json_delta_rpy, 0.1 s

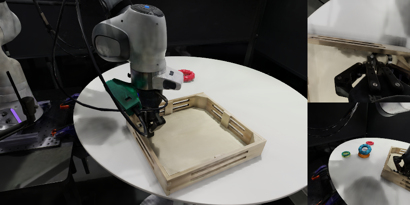R 465 -287 17, 1 0 -100, -34 94 0, 11. Camera 376 -760 434, 18 82 -54, 98 -20 1

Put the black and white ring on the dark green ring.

{"arm": {"position": {"x": 2.3, "y": 0.3, "z": 13.4}, "grip": 0.00}}
